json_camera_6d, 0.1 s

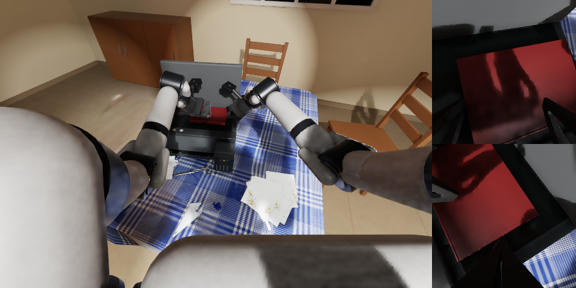R 56 -120 750, -50 26 82, 61 -57 55, 0. L -67 -130 748, 36 19 91, 91 16 -39, 89. Base. Camera 633, 0 -70 -71
{"right": {"position": [0.056, -0.120, 0.750], "rotation": [-0.611, -0.781, -0.128, 0.611, -0.568, 0.552], "gripper": 0.000}, "left": {"position": [-0.067, -0.130, 0.748], "rotation": [0.221, -0.968, 0.119, 0.905, 0.159, -0.394], "gripper": 0.089}, "base": [0.000, 0.000, 0.000]}

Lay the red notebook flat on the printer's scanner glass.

{"right": {"position": [0.049, -0.118, 0.753], "rotation": [-0.608, -0.782, -0.134, 0.606, -0.567, 0.559], "gripper": 0.000}, "left": {"position": [-0.059, -0.129, 0.751], "rotation": [0.222, -0.969, 0.107, 0.893, 0.158, -0.422], "gripper": 0.088}, "base": [0.000, 0.000, 0.000]}
